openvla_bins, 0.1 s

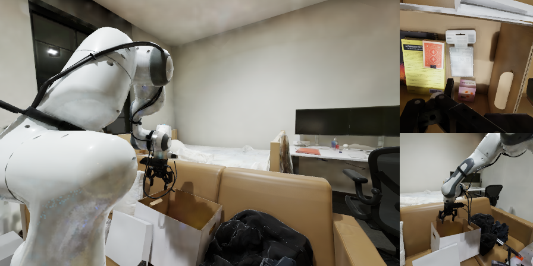R -228 302 878, -11 99 6, -93 -12 34, 85. Camera 721, -1 -100 -8

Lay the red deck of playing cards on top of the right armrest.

138 128 129 126 131 129 255
